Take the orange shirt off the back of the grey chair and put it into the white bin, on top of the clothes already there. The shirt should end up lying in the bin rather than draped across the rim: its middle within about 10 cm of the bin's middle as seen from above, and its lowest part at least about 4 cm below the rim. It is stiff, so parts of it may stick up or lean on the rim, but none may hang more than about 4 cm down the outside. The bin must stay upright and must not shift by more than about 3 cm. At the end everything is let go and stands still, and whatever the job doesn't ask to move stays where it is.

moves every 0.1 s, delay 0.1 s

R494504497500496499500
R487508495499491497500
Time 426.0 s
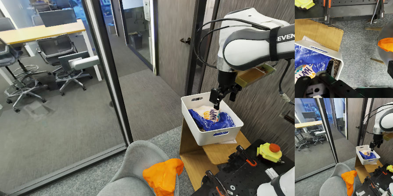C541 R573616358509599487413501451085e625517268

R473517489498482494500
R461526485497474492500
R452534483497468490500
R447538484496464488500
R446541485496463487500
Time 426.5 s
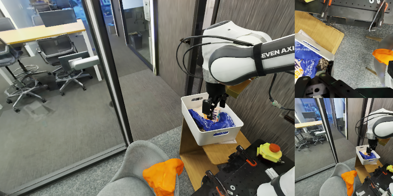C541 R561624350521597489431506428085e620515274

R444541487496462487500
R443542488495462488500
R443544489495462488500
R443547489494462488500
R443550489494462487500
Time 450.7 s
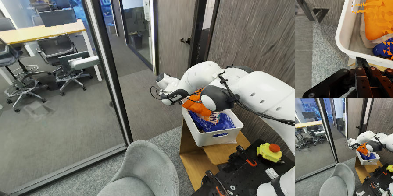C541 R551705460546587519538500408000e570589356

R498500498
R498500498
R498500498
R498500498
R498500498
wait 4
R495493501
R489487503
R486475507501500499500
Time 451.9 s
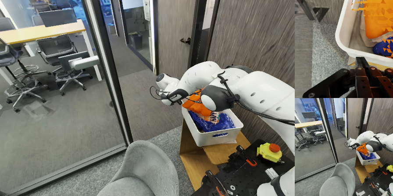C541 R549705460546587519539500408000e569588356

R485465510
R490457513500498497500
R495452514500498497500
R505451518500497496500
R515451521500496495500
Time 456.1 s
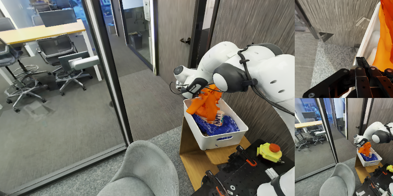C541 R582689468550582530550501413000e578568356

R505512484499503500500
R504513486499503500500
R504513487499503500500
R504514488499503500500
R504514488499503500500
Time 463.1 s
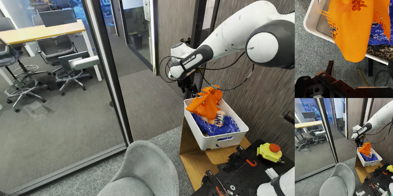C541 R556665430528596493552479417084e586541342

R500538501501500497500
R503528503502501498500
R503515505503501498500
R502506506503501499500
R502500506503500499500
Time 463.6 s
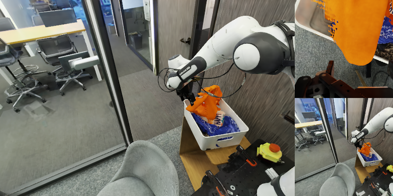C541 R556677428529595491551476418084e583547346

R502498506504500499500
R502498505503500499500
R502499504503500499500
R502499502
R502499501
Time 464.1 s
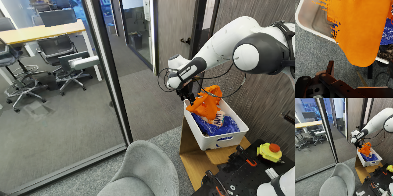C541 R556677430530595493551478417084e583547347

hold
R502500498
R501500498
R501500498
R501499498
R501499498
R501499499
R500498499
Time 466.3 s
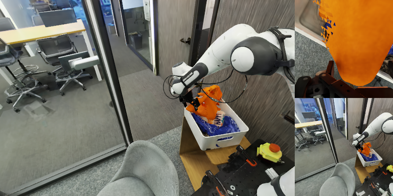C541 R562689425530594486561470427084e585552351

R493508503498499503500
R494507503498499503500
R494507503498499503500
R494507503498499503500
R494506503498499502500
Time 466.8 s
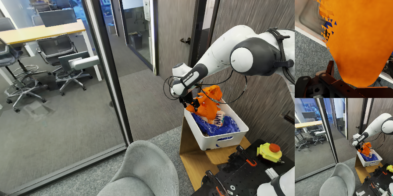C541 R562690425529595486562470428084e585553352

R495506503
R496504502
R498502501
hold
R501498499
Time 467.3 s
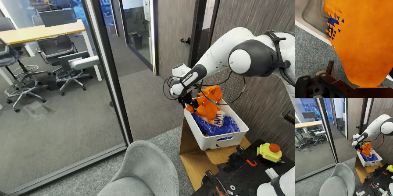C541 R560692426527595485563471428084e585555353

R501497498
R502497497
R501498498
R501498498
R501498498
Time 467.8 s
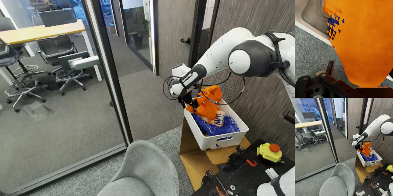C541 R561692426528595485563470429084e585555353

R501498499
R500498499
hold
R500498499500500500460
R500498499500500500460
R501498499500500500460
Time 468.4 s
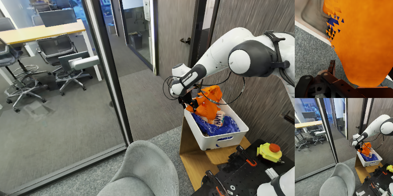C541 R560692426528595485563470429071e585555353

R502499498500501500460
R504504496500501500460
R506510494499501499460
R507513494499500499460
R507514493499500499460
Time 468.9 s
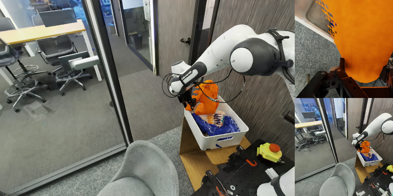C541 R559688428527595486563471428052e586553352

R507514493499500499460
R507513494
R507513494
R507513494
R507513494
R507513494
R507513494
R507513494
R507513494
R507513494
R507513494
R507513494
R507513494
R507513494
R507513494
R507513494
R507513494
R507513494
R507507494
R507501494
R508492490
R510482487500499500490
R513476480501497501490
R515470475502496502490
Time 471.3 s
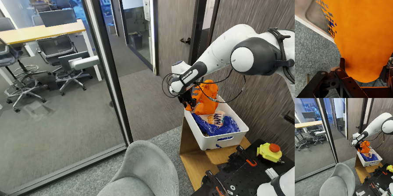C541 R560687426527595485564471429049e587551350

R516470472504495503460
R515471470506494504460
R514474468507493504460
R514477466508492505460
R513480466508492505490
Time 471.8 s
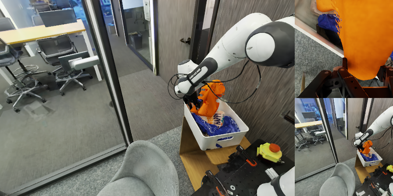C541 R566681416525596489568475431043e591540343

R513483466508492505490
R510484472507493504490
R508486478506493504490
R503487488505494503490
R500488495504496502490
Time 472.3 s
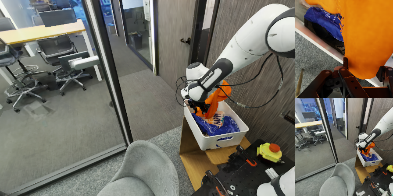C541 R571680406521598494572480434042e595532336

R498489501504496502490
R496490504504497501490
R496490505504497501490
R496491506504497501490
R496491505503498501490
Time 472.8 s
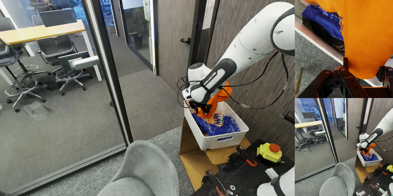C541 R572679405521598496574482435041e596530334

R497493503
R499495502
R500498501
hold
hold
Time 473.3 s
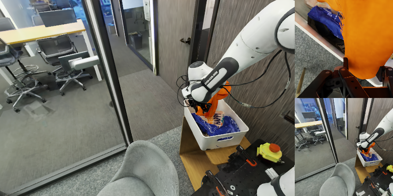C541 R571677406520598498575484435041e596529333

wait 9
R499503500
R498504500499500501490
R498505500
R497505500498500503490
R496505500498500503490
R495505500497500504490
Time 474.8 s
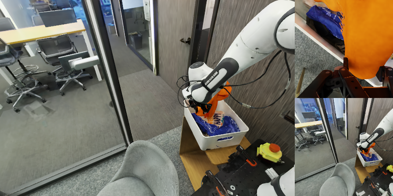C541 R571678406520598498575483435041e597530334

R494506500497500504490
R493506500497500504490
R492506500497500504490
R491507500497499504490
R490508500497499504490
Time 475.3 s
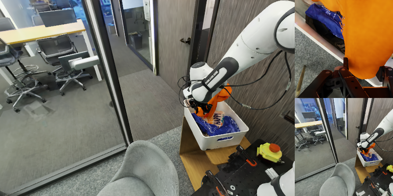C541 R571679405517598496575484435041e597530335

R489509499496499504490
R489509499496500505490
R490509499496500505490
R490509500496499505490
R491509500496499504490
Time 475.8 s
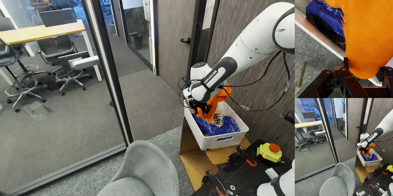C541 R570680405514599493575485436040e598531336

R490509499496499504490
R490509499496500504490
R489509498496500504490
R490509498496499505490
R490508498496499504490
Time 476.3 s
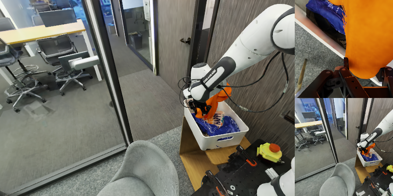C541 R570682405512599491575485436040e598532338

R490508498496499504490
R490507498497499504490
R491506498497499503490
R491506497497499503490
R491505497497500503490
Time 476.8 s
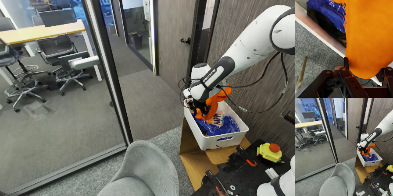C541 R569683405510599490576486436040e599533339

R491505497497500502490
R493504498
R496503499
R498502499
hold
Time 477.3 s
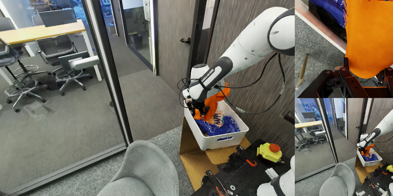C541 R567685405508599488576486437040e598534340

R501499498
R502498498
R501498499
R501498499
R501498500
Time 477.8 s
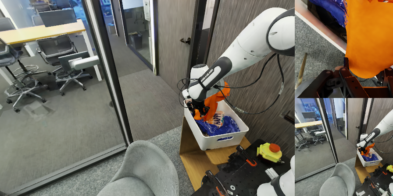C541 R567685405509599487576485437040e598535340

R500498500
R500498500
R500498500
R500497500500500501490
R500496500499500502490
R501495500498500503490
R501495499497500504490
R502495499497500504490
R502495498497500505490
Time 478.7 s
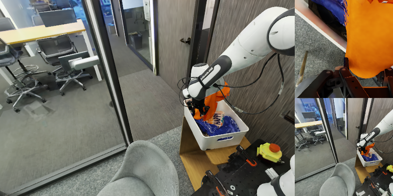C541 R567684405506599485576486437040e599535341

R502496498496499505490
R501496498496499505490
R501496498496500504490
R501496498496500504490
R500496498496500504490
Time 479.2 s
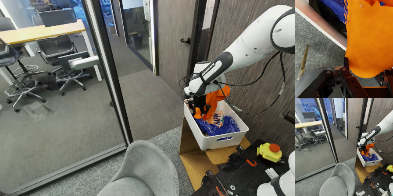C541 R567682405501598481577487438040e602534341

R500497498496500505490
R500497498496500505490
R501498498496499505490
R501498498496499505490
R500499498496500505490
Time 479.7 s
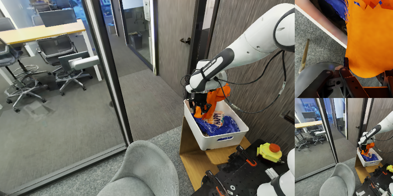C541 R567681405496597477578489438040e604534341

R500499499496500504490
R500500499496500504490
R500501499497500503490
R500503499498500502490
R500504499
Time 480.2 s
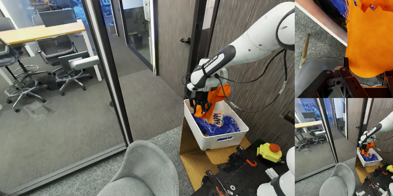C541 R567679405493596474578489438040e605534342

R500505499
R500505499
R500505499
R500504500
R500503500
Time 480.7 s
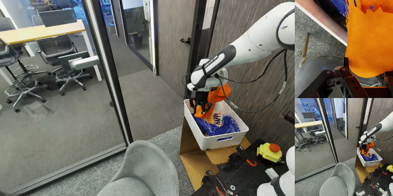C541 R567680405492596473578489438040e606535342

R499502501
hold
hold
hold
hold
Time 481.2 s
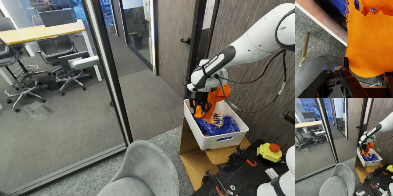C541 R567680405492596473578489439040e606535343

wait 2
R501502493
R501504487
R500507481
R500508477
R500506482
R500503487
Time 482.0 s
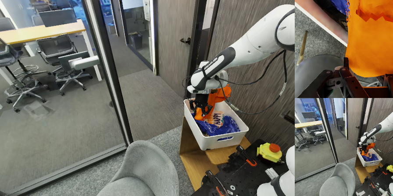C541 R567683400492595471578488439040e606535343

R501500493502500500540
R501498495503500500540
R501497496502500500540
R503495500503500500536
R505494503502500499527
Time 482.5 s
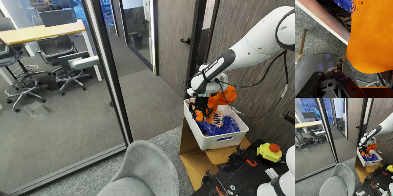C541 R566684398491596472579489439068e606535342

R505494504502500499517
R504496504501500499507
R504499503
R503502502
R503503501
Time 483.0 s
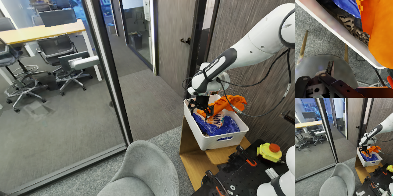C541 R567682399492596474579490439085e606533341

R502503500
R501503500
R500502501
R500502501
R499492501
R499482500
R500460501501502499500
R502440501501503498500
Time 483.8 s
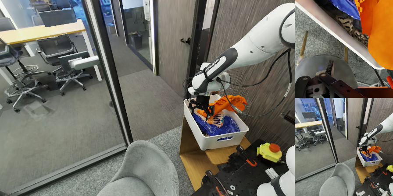C541 R567680399492596474578490439085e606531338

R508423504503506496500
R512415505505510495500
R520415508507514494500
R527420509508516492500
R537428512509519490500
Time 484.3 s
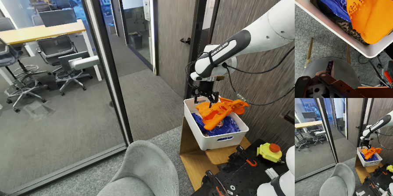C541 R572654405495598482572491431085e607522324

R544434516511521488500
R549441520512524487500
R552446523513525486500
R548455523512524487500
R544462523512522488500
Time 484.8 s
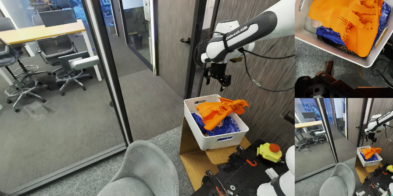C541 R589632415508600499550495413085e609517311

R533472519509518490500
R525479516507515492500
R514487510504510495500
R506492506502507498500
R502495503501504499500
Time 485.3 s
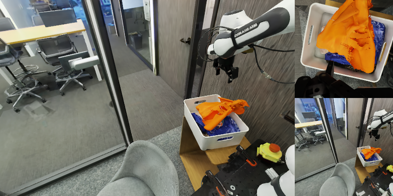C541 R599625421517598507536500407085e610516307

R501496502500503499500
R501496502
R500496502
R500496501
R500497500
